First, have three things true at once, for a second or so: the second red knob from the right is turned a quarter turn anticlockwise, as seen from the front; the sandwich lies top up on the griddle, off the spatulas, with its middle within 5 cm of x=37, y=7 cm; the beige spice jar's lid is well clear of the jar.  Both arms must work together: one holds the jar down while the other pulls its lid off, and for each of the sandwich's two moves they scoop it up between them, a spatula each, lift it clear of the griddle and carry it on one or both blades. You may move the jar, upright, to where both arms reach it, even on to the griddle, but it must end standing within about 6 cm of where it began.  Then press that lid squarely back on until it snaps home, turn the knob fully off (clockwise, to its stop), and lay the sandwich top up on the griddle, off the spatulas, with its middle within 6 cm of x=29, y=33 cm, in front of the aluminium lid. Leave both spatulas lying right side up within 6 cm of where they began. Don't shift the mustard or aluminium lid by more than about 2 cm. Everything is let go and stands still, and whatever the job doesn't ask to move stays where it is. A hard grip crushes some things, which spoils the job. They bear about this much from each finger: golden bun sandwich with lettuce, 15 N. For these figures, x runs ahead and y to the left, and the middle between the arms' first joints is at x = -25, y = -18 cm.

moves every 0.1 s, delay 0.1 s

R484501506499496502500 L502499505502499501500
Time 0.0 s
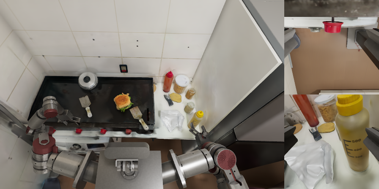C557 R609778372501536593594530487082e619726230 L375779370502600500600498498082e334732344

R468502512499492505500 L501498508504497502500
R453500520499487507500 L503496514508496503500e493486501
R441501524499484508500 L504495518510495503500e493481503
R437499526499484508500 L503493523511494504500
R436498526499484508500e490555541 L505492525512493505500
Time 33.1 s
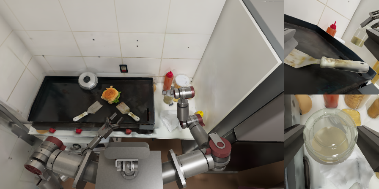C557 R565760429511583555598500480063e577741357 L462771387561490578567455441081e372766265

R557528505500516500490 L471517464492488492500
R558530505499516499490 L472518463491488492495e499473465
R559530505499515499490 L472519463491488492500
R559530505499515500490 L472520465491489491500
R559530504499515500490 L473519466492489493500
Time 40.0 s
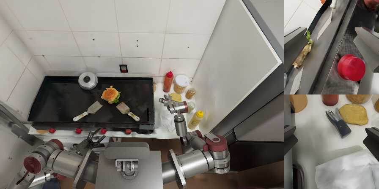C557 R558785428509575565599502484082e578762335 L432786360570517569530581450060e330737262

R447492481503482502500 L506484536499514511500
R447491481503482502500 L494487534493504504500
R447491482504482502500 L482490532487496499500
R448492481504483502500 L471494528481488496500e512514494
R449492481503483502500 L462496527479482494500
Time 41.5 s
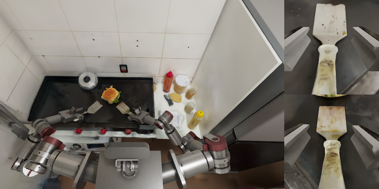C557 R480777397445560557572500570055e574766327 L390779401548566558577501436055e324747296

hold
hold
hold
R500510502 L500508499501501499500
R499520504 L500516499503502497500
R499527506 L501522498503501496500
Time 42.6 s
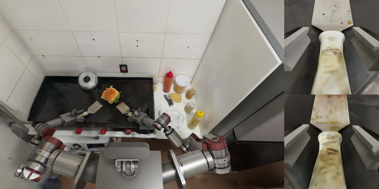C557 R479791401444560558572500570055e578769324 L390790401553560561575500434055e329751287

R501506501500500500460 L500506499500500500460
R501502500500500500460 L501502499500500500460
R500501500500500500460 L501501500500500500460
R500500500500500500469 L500500500500500500468
R500500500500500500469 L500500500500500500468
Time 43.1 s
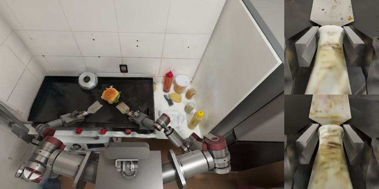C557 R479793401444560558572499570032e580769325 L390792401553559561576500435032e330752286

R500500500500500500468 L500500500500500500468
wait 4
R507493508501500499490 L501498500
R514487516502500498490 L502496499
R528490533505499493490 L502496499500501500490
R538492545509498490490 L502497500499502501490
R535492551510499490490 L502498500
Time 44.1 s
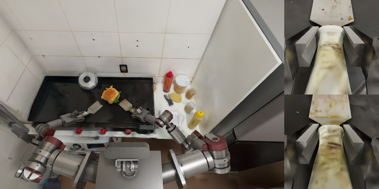C557 R487790410448561560570490571032e583767331 L390792400553560560575500434032e329752287

R529494551509499490490 L503498501
R505494548509499491490 L503498500499501501490
R485495547508499492490 L503497500498502502490
R463494543507499494490 L503497501
R451492542507500495490e445469513 L503497502499501502490
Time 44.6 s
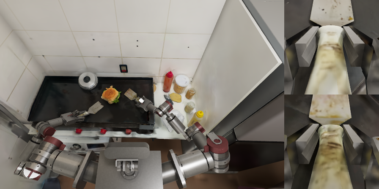C557 R492789436457559568565467569032e582758343 L392791400553563557574500432032e328751290

R454492532507499495490e449470507 L503498501
R461494521505499497490 L503498502499501502490
R473499511503499498490 L504500504
R480501502 L505501507
R489501499 L503501504
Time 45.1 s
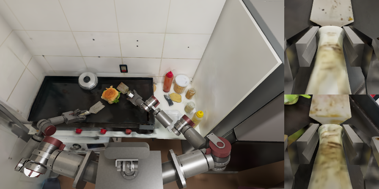C557 R475789449461556573562458566032e563746348 L394790402552565555573500431031e327750295

R496499499
hold
hold
R494500495 L507500507
R489500489 L513500514
R486499485 L516498517
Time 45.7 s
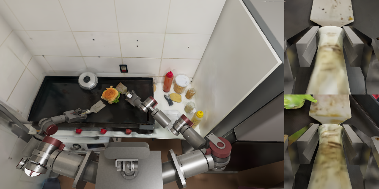C557 R472789448461556573562457566031e560744347 L396790404552565555573500431031e328751298

R486500485 L517498518
R491500491 L518498520
R496500497 L519498520
L519497520
L519497521
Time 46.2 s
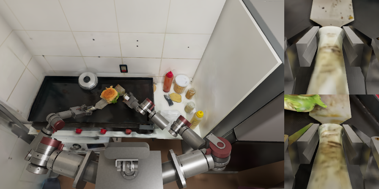C557 R467789444461556573562457566031e557744345 L405791413552566555573500431031e334755310

Re497502494 L519497521
Re496502494 L519497520
L519497520
L519498521
R501494500 L514494514502500498490
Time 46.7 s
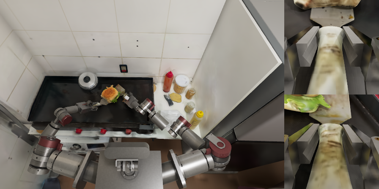C557 R467789444461556573562457566031e556744344 L414792423551566555573500431031e341757321

R501489500 L508490507503500496490
R500485501 L502489502504500496490
R500482501 L499489500504500496490
R500482501 L499490499504500496490
R501483501 L499490499504500496490
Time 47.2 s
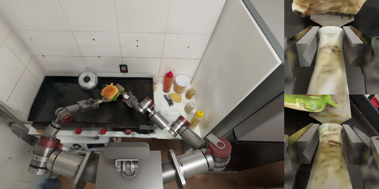C557 R467783443461556573561457566031e556743344 L417787426555559559572500431031e343758321

R501490501 L500495499502500498490
R501497501
hold
hold
hold
R505505503 L499498499501500499490
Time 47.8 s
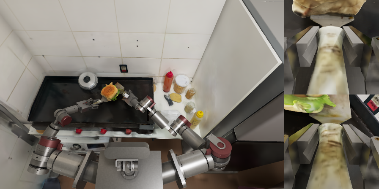C557 R467779443461556573562457566031e556743345 L417785426557556560572500431031e342759318

R510511504 L498496498502500498490
R513512500499501501490 L494497496
R513511495 L492499494501499499490
R517510481497502503490 L483499491
R521509469494503506490 L475500487500498499490
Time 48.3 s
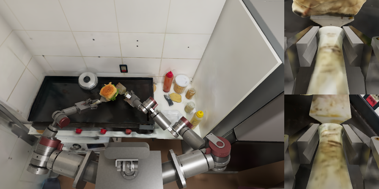C557 R471782441460556573563459566031e560748343 L414783424558553562573500431031e340758313

R524511462493504507490 L467501484500497500490
R525510460493504507490 L464502481500497500490
R525510459494504507490 L463503481499497500490
R525510459494505507490 L463503481499497501490
R525511458493504507490 L462503483499497501490
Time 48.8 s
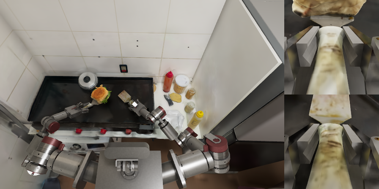C557 R482785421457557569572475565031e571762331 L397783415555553565576500435031e331754299

R525509459493504507490 L461503485499497500490
R525510460493505507490 L461503488499497500490
R525509459493504507490e523515471 L462503490499497500490
R524509462494504506490e524512473 L462502493499497500490
R523510467495504504490 L462502495499497500490
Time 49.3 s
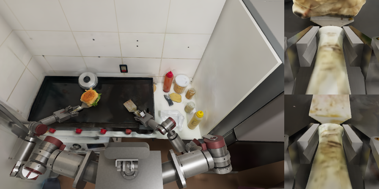C557 R494788399453559566579494561031e581772315 L377784409552553567579500439031e325747287

R518511475497502502490 L462502497499497500490
R514510483 L462502498499496500490e499498495
R512510486 L462502498499497500490e500500497
R511511488 L462501499500497500490
R508506494499501500522 L469500501497497501490
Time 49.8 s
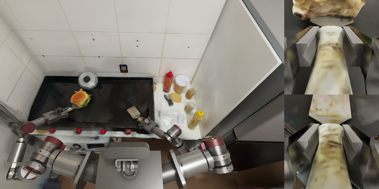C557 R501792387452560564580499560031e589775305 L356785407548555569582500443031e322743285

R504501500499501500522 L477499501494498503490
R502495502500501500520 L489496503491500507490
R502490502500500500506 L499496504488500510490
R502480502 L501494505487501511490
R502472503 L500493506487502511490
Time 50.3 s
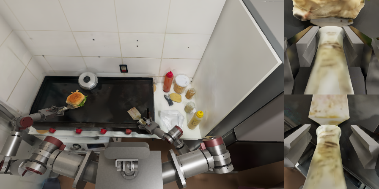C557 R503791385453561564580499560052e590775304 L349784408540569560584498446031e315733291

R508472508 L493493497492501508490
R515475513e493496513 L487493488496501505490
R519480516 L484500477497500502490
R519483516 L482500473
R512491510 L481504469
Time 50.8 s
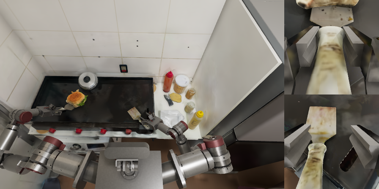C557 R508778390452561563580500560052e585773311 L344781403533579551583501445031e311723296

R504497504 L480504469
R502500502 L481503470
R502500502 L481503470e507512476
R502500502 L483503472e508511479
R502500502 L485502475
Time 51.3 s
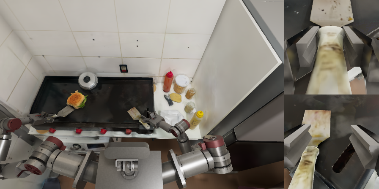C557 R510776391452560564580500560052e585773313 L334782388533579551583501445031e313726283

L492501486
L498501496
hold
hold
L507492487497504501490
L514484475495507502490
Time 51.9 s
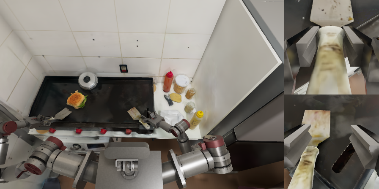C557 R510776392452560564580500560052e585773313 L332781383534580550583500444031e314727278

L527481473495508502490
L538481473495510502490
L544492490500507500490
L547502508504502497490
L553510519507500495490e512531505
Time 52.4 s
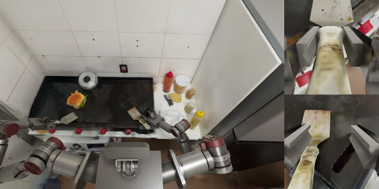C557 R510776392452560564580500560052e585773313 L350774373539582542575498434031e313723277

L557513526510500495490e517541508
L560513529511499494490
L561513528510499494490
L558513528510498494490
L555513529510497494490
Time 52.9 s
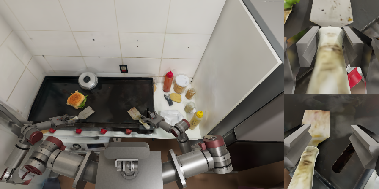C557 R510776392452560564580500560052e585773313 L380782387545570555577501436031e323742281

L542512528508491495490
L531509529506486496490
L515508530504480497490
L502506531502475498490
L496505527501476498490
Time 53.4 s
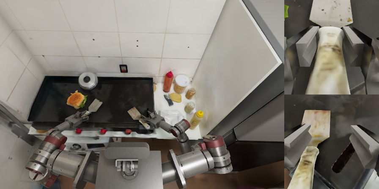C557 R510776392452560564580500560052e585773313 L395788402531561573591502460031e348764285

L495504523501477498490
L496507514501484499490
L499510506500492499490e517503497
L499507502500496500490e503500498
L500502500
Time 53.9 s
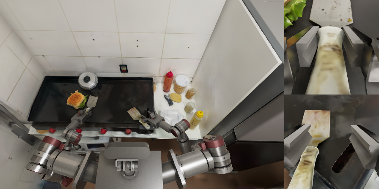C557 R510776392452560564580500560052e585773313 L393791411510559580599499489031e369773288

hold
hold
L499501500500500500521
L499500500500500500521
L500496500499500500518
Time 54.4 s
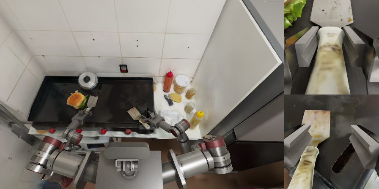C557 R510776392452560564580500560052e585773313 L393791411509559580599500489040e369773288

L500492501
L501478506
L501467509
L501465510e496499539
L501468509e496497536
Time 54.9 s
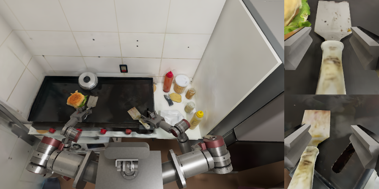C557 R510776392452560564580500560052e585773313 L392783412508560579599500489050e369773298

L500482506
L501493503
hold
hold
hold
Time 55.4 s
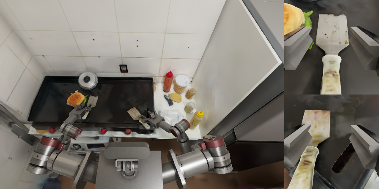C557 R510776392452560564580500560052e585773313 L393776414509560580599500489050e368773307

hold
hold
hold
hold
hold
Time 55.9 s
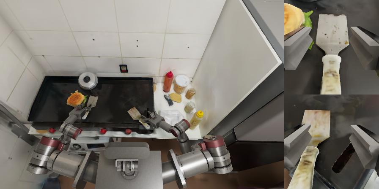C557 R510776392452560564580500560052e585773313 L393776414509560580599500489050e368773307

hold
hold
hold
hold
hold
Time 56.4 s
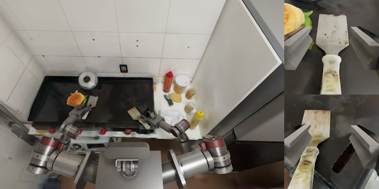C557 R510776392452560564580500560052e585773313 L393776414509560580599500489050e368773307

done
